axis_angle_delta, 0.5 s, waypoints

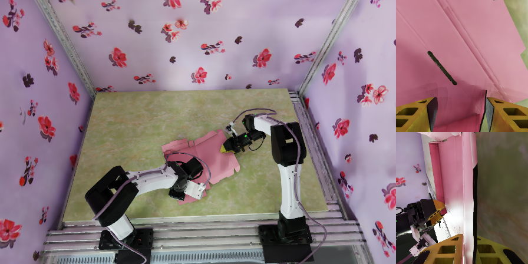R 355 -92 53, -27 86 -43, 14 -41 -90, 2. L 192 98 19, 15 -1 -99, -94 30 -15, 45. Camera -150 43 986, 55 -2 -84, -3 -100 1

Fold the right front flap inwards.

right rotation: -0.17 -0.98 0.08 0.1; gripper: 0.0
left position: 1.4 0.2 0.4; rotation: 0.18 0.11 0.98 24.3; gripper: 4.0
